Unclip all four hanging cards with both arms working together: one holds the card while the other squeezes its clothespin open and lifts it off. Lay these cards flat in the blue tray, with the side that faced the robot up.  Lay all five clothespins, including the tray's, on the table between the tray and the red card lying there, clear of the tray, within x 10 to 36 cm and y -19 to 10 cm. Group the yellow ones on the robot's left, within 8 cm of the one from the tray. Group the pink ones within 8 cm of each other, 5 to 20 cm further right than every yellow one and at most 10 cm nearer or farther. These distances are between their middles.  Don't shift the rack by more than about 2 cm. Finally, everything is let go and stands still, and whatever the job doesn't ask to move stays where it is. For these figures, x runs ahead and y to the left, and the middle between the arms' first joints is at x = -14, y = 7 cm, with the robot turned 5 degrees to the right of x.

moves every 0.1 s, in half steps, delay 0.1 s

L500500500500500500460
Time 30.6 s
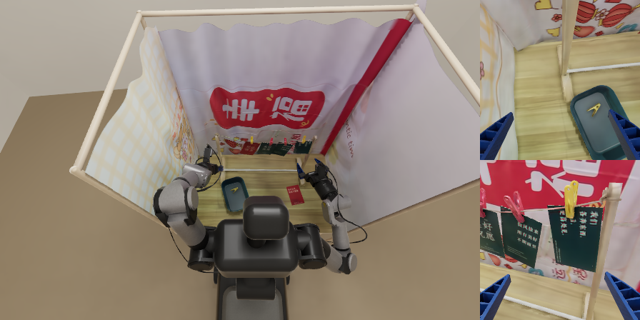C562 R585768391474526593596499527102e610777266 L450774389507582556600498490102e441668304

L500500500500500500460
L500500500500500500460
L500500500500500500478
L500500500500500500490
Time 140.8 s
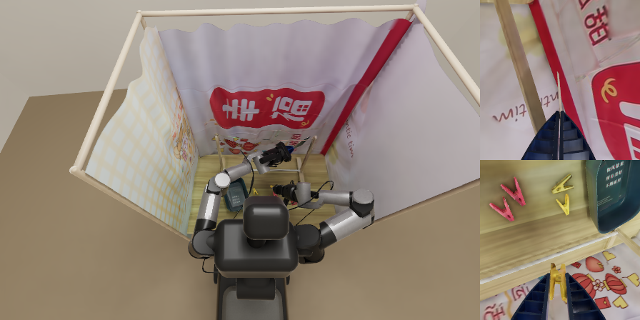C562 R543814368463583542408461496016e621721315 L574777421576537554452476584001e469738345

R468556477503480494490e490558519
R464558479505476494490
R466554479505478494490
R468556479505480494490
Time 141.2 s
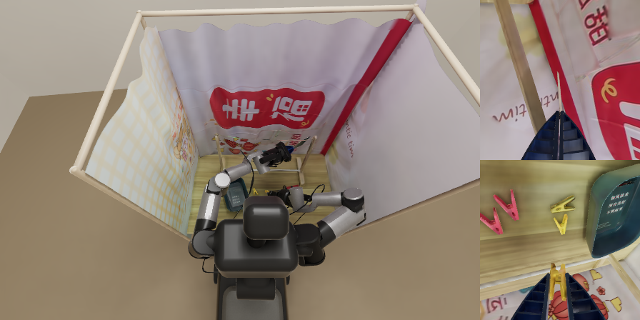C562 R535826365461583540408467479016e618732320 L574777421576537554452476584001e469738345

R466558479505478492490
R468556477505478492490
R470558482505482494490
R474564482503484494490
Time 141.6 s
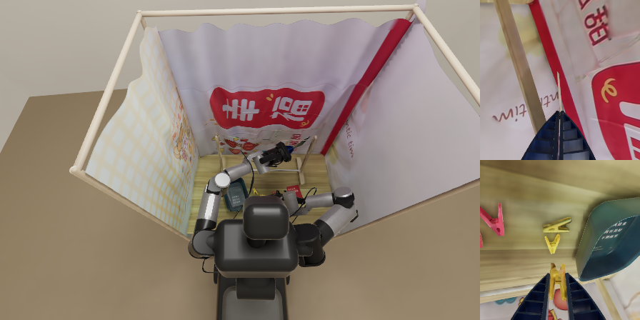C562 R528836361459583538411474463016e613742324 L574777421576537554452476584001e469738345

R479560484503486494490e483558493
R489534491502492498490e497542486
R496528496
R498532500500498500490
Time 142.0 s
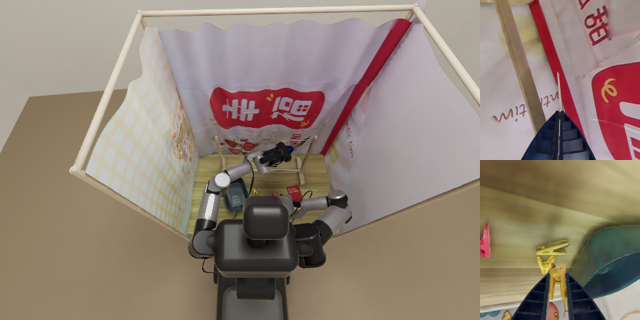C562 R525846359459584536414477455016e610751323 L574777421576537554452476584001e469738345

R498534496
R500528498e498532482
R498522496e500532478
R498516498500500500490
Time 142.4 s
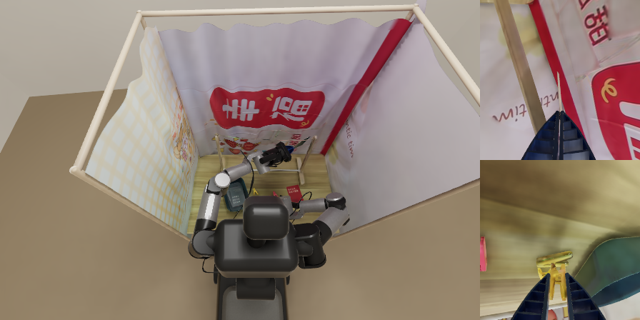C562 R524852358459584535415478453016e609756322 L574777421576537554452476584001e469738345

R498514500
R498514500
R500516498e500522482
R500516498e502524478
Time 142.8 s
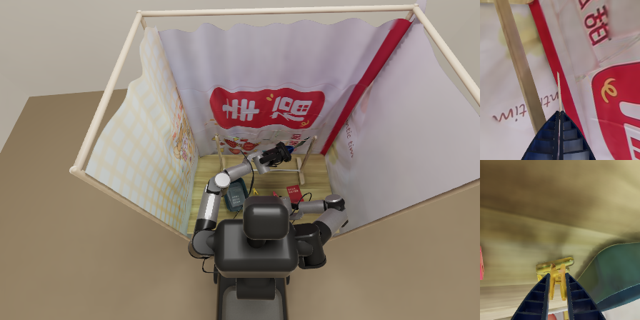C562 R524855358459584536415478452016e609759320 L574777421576537554452476584001e469738345

R500510498
R500502498500500500531
R500500500500500500531
R500500502500500500523
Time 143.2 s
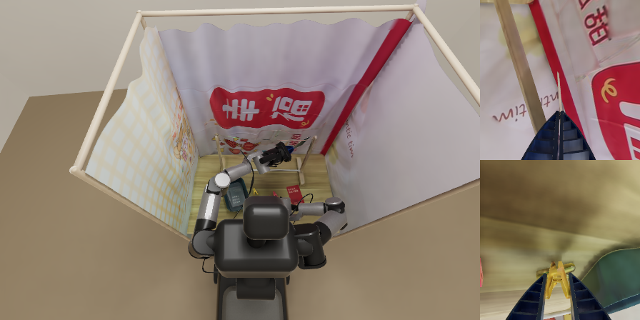C562 R524856358459584535415478452032e609762318 L574777421576537554452476584001e469738345

hold
hold
hold
hold
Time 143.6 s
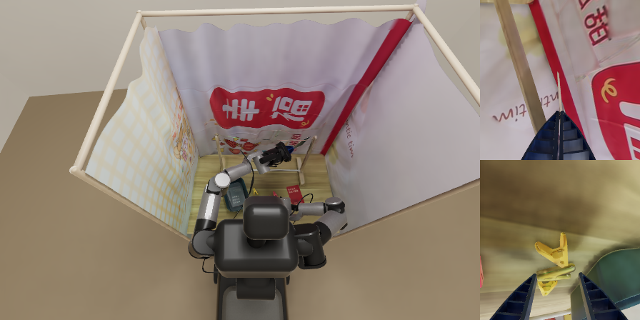C562 R524857358459584535415478453046e610761317 L574777421576537554452476584001e469738345

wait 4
R515466491
R533434481
R549426482
R557430483e555436461
R565436484e554432453
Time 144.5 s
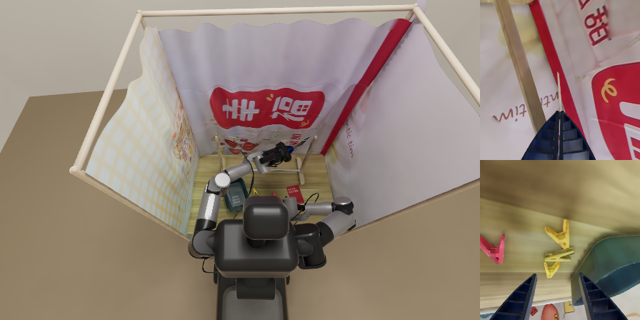C562 R531845355459584535415478452046e617751314 L574777421576537554452476584001e469738345

R569438484
R573440484
R571440486
R542466492
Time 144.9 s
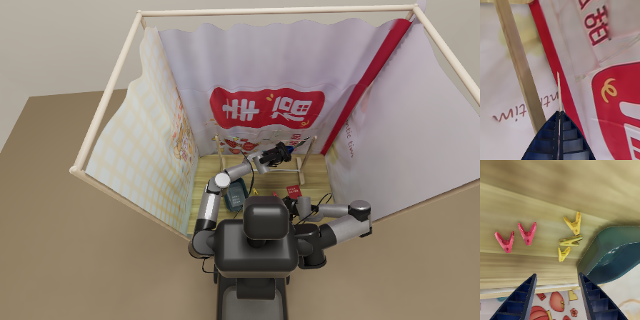C562 R545832352458584535415478452046e626736306 L574777421576537554452476584001e469738345

R514490499
R500500496
hold
hold
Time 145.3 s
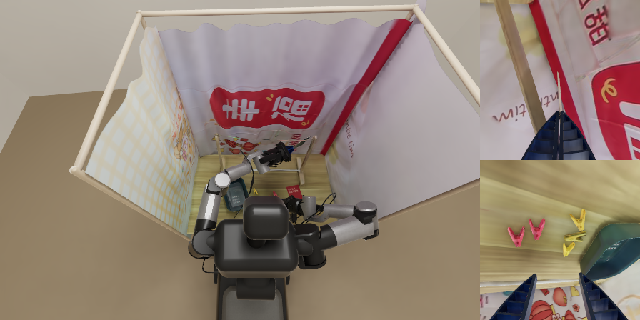C562 R548829351459584535415478452046e628730303 L574777421576537554452476584001e469738345

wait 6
L496506498500500504500e498498500
L486522495503502514500e492496503
L471542490506506528500e486494503
L454562484509510539500e478494506
L438576477508512549500e472492506
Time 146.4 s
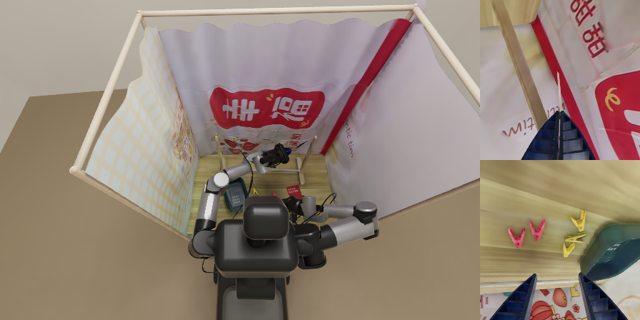C562 R548829351459584535415478452046e628730303 L570784419572546553459466585001e466737345

L419586471509518559500e470490507
L402590462510522565500e464486505
L384590456508526572500e462486505
L369584447506532574500e460486503
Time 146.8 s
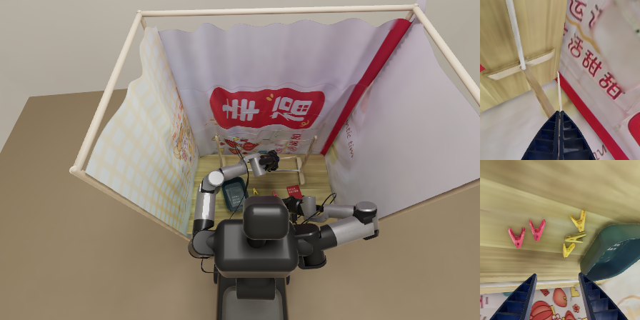C562 R548829351459584535415478452046e628730303 L551802413552571548492448585001e460735346

L357572444502534574500e458484504
L348562441498538574500e460484501
L350546439496538569500e460486499
L352532440492536565500e462486499
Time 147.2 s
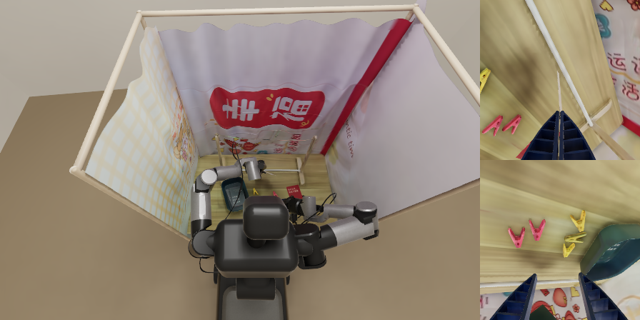C562 R548829351459584535415478452046e628730303 L520817400518590540543457579001e452732347

L363520446489534559500e468488497
L379510452490530551500e472490496
L400502458489524541500e476492498
L427498470490518529500e482494498
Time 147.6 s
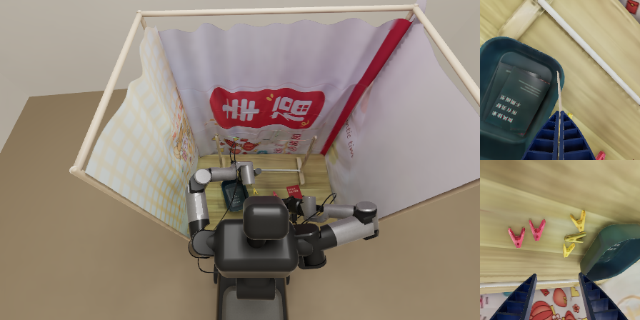C562 R548829351459584535415478452046e628730303 L493820390488594532573487567001e445730347

L458498484495510516500e490496499
L483500493499504506500e496498500
hold
hold
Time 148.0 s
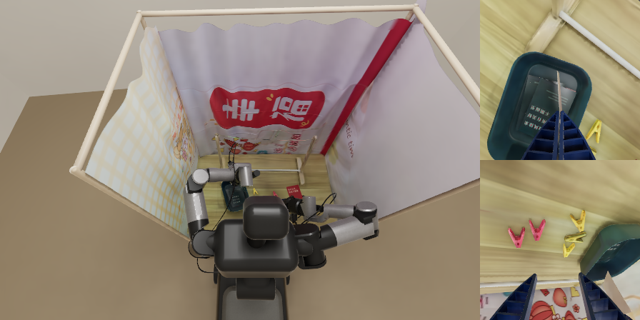C562 R548829351459584535415478452046e628730303 L485820386480593530578497562001e443729346

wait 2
L499516492497508506500e514506503
L492554473488522523500e543522504
L482590455481538540500e575538506
L472600450480546550500e590546500
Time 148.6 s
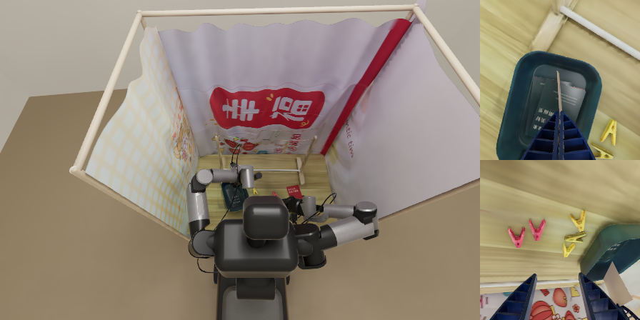C562 R548829351459584535415478452046e628730303 L484827383473592528585509552001e448731347

L470582460482544546500e584544493
L478550478489530531500e554530493
L489520493497510512500e522514496
L496504498
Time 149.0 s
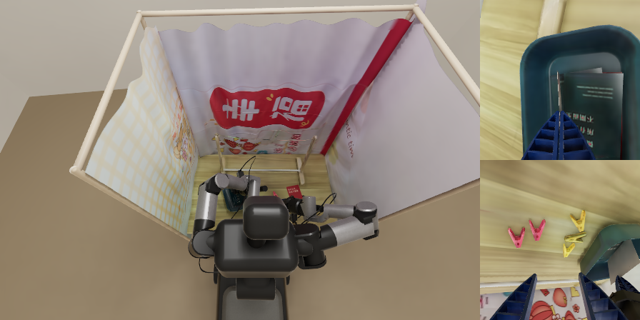C562 R548829351459584535415478452046e628730303 L480841377457586528589537526001e462738346

hold
hold
hold
hold
L500502500500500500540
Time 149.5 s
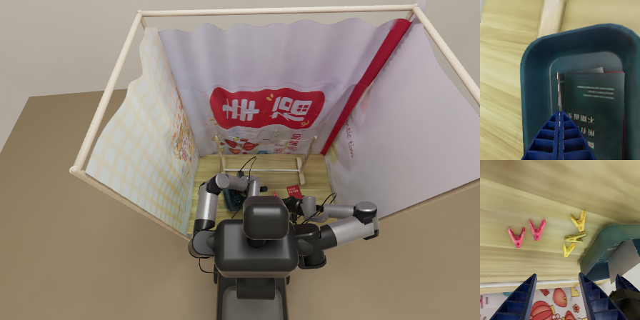C562 R548829351459584535415478452046e628730303 L479841377456585528589537526001e463739346

L500502500500500500540
L500502500500500500534
L500500500500500500514
hold
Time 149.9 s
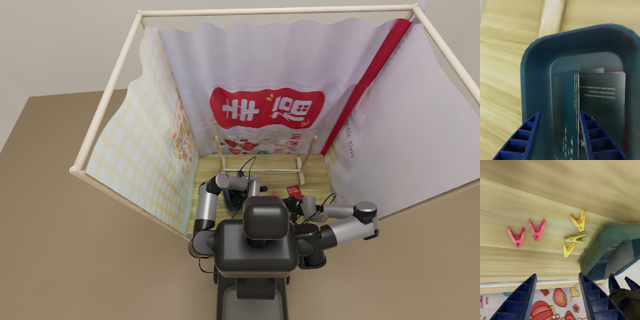C562 R548829351459584535415478452046e628730303 L479841377456585528589537526043e463739346

hold
hold
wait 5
L512490503e504502500
L533474509e510506497
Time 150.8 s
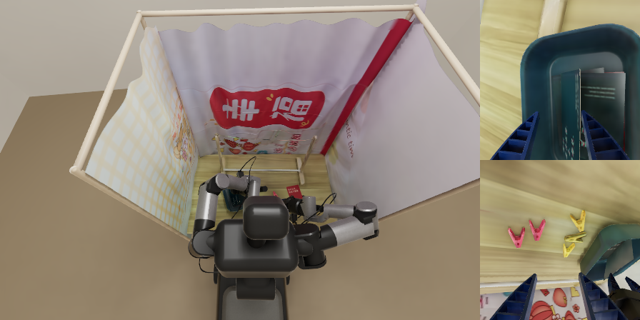C562 R548829351459584535415478452046e628730303 L479841377456585528589537526045e463739346

L539470511e512508497
L522486504e506504497
L506498499
hold
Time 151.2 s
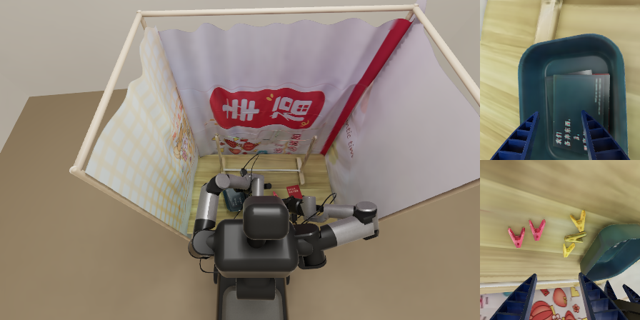C562 R548829351459584535415478452046e628730303 L484836378456585528589537526045e464740346

hold
hold
hold
hold
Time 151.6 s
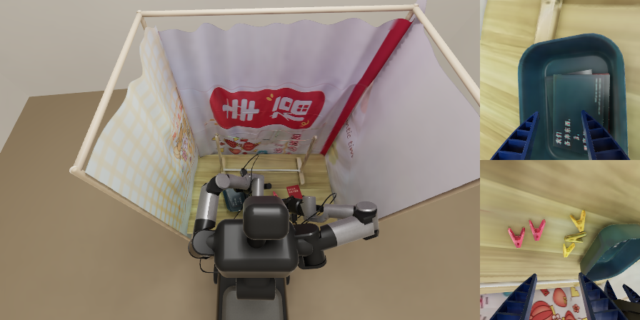C562 R548829351459584535415478452046e628730303 L484837378456585528589537526045e464740346

hold
hold
hold
hold
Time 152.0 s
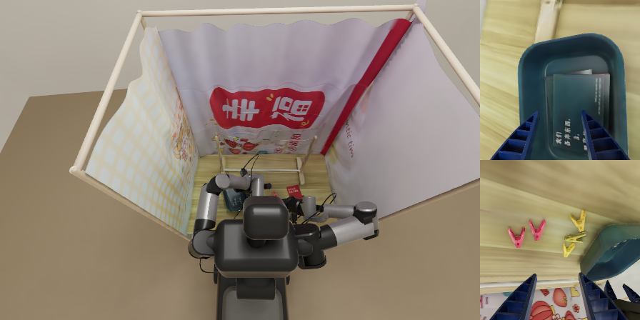C562 R548829351459584535415478452046e628730303 L484837378456585528589537526045e464740345

hold
hold
hold
hold
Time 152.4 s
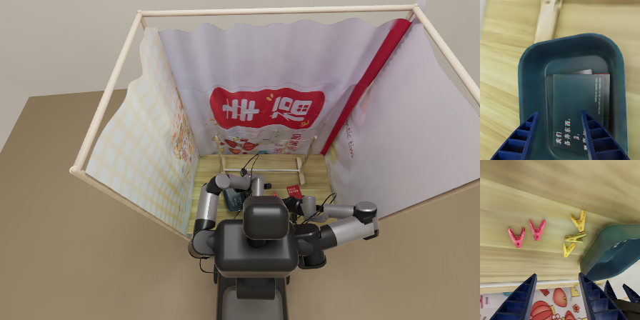C562 R548829351459584535415478452046e628730303 L484837378456585528589537526045e464740345

done
